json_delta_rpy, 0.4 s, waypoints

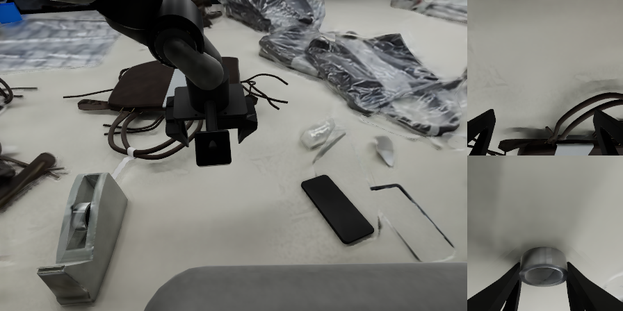R 437 -620 17, 19 -24 -95, 82 58 2, 39. L 369 87 183, 18 0 -98, -9 100 -1, 89. Base. Camera 62 59 452, 70 -2 -71, -2 -100 1

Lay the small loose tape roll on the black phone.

{"right": {"position": {"x": -1.0, "y": 1.9, "z": 3.5}, "rotation": {"roll": 0.3, "pitch": 0.3, "yaw": 0.3}, "grip": 0.38}, "left": {"position": {"x": -0.1, "y": 0.0, "z": 0.0}, "grip": 1.00}}
